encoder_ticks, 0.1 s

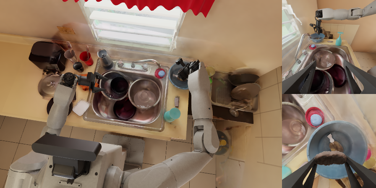R joints -47 -52 45 70 3 -43 70, 695 -437 282, 21 19 -96, 78 -63 4, 68. L joints 8 25 -7 -112 12 31 77, 490 73 415, 6 -96 -26, -100 -7 3, 72. Camera 198 -197 1304, 28 4 -96, 14 -99 0
1517,1455,2558,2847,2084,1558,2845,68,2141,2330,1972,773,2181,2402,2924,72

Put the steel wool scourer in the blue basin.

1481,1504,2585,2749,2107,1558,2851,57,2141,2330,1972,773,2181,2402,2924,74
